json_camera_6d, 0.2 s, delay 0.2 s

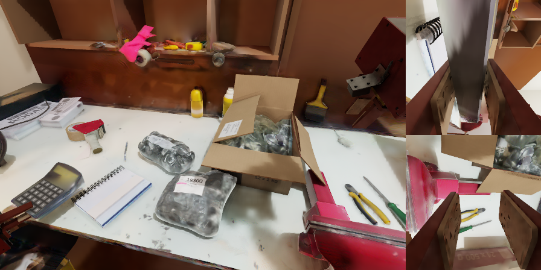R 290 -36 359, 2 60 80, 8 -80 60, 27. L -469 203 520, 69 -39 62, 0 -85 -53, 18. Base. Camera 535, 1 -84 -54
{"right": {"position": [0.290, -0.036, 0.359], "rotation": [-0.997, -0.051, 0.059, 0.076, -0.795, 0.602], "gripper": 0.027}, "left": {"position": [-0.469, 0.203, 0.520], "rotation": [-0.728, -0.364, 0.581, -0.001, -0.847, -0.531], "gripper": 0.018}, "base": [0.000, 0.000, 0.000]}

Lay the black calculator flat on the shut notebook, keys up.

{"right": {"position": [0.290, -0.036, 0.359], "rotation": [-0.997, -0.050, 0.058, 0.075, -0.795, 0.602], "gripper": 0.026}, "left": {"position": [-0.371, 0.226, 0.531], "rotation": [-0.639, -0.411, 0.650, 0.011, -0.850, -0.527], "gripper": 0.000}, "base": [0.000, 0.000, -0.001]}
